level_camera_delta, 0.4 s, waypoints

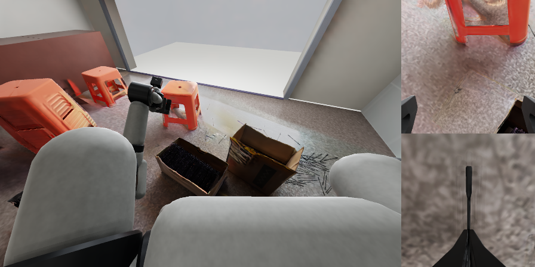R 553 747 -57, -2 100 -1, -7 1 100, 2. L -210 345 534, -11 66 74, 98 21 -4, 89. Base. Camera 774, 0 71 71, 100 0 0

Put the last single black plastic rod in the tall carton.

R509453527502506501498 L500500500500500500499 B500500500
